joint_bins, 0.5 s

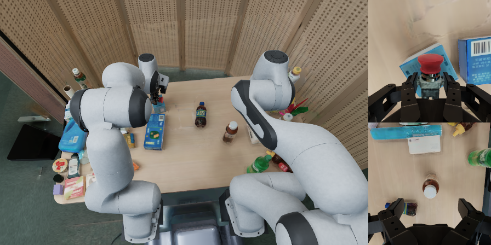R joints 0 -42 0 -154 0 113 45, 333 -251 321, 3 0 -100, -100 0 -3, 85. L joints -5 23 -2 -121 1 143 50, 575 179 93, 0 0 -100, -98 22 0, 40. Camera -124 36 1105, 47 -1 -88, -5 -100 -1

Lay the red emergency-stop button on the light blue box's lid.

128 128 128 128 128 128 128 255 128 128 127 128 127 127 129 240
